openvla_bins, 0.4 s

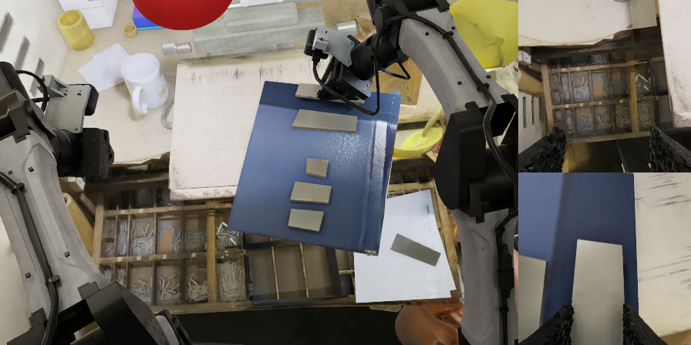R 121 -153 867, -54 31 78, 21 -85 48, 32. L -252 -24 721, 11 3 99, 99 1 -11, 50. Camera 816, -8 -51 -86

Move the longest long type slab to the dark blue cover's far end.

128 128 128 127 129 127 0 128 128 128 128 128 128 137
